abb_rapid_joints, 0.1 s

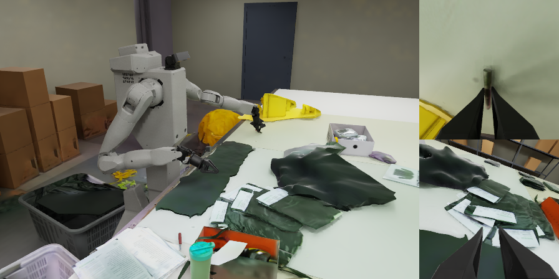R joints 30 -14 2 134 4 -35 1, 442 -228 154, 93 4 -36, 14 -96 25, 30. L joints 15 65 -15 -40 -21 5 54, 433 925 16, 16 28 -95, -69 -65 -31, 14. Camera 928 -1651 881, -32 88 -34, 94 34 0
T_ROB_R: MoveAbsJ [30.1,-13.7,1.5,133.7,3.7,-34.8,0.7], vmax, fine, tool0;
T_ROB_R: g_MoveTo 30.0;
T_ROB_L: MoveAbsJ [15.2,64.9,-15.4,-39.6,-20.8,5.3,54.5], vmax, fine, tool0;
T_ROB_L: g_MoveTo 13.5;

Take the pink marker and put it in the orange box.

T_ROB_R: g_MoveTo 29.3;
T_ROB_L: MoveAbsJ [9.8,69.1,-12.4,-46.6,-17.3,8.4,57.3], vmax, fine, tool0;
T_ROB_L: g_MoveTo 0.0;
